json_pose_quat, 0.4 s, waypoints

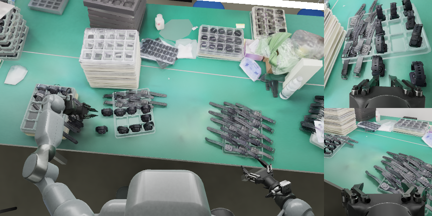R 293 -452 223, 75 31 -59, 38 -93 0, 89. L 609 341 75, 22 -55 -80, -97 -10 -20, 23. Camera 9 -21 1414, 43 -1 -90, 0 -100 1
{"right": {"position": [0.293, -0.452, 0.223], "rotation": [0.090, -0.875, -0.171, -0.444], "gripper": 0.089}, "left": {"position": [0.609, 0.341, 0.075], "rotation": [0.128, 0.683, -0.659, 0.286], "gripper": 0.023}}

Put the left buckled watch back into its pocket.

{"left": {"position": [0.632, 0.337, 0.089], "rotation": [0.122, 0.667, -0.673, 0.297], "gripper": 0.038}}
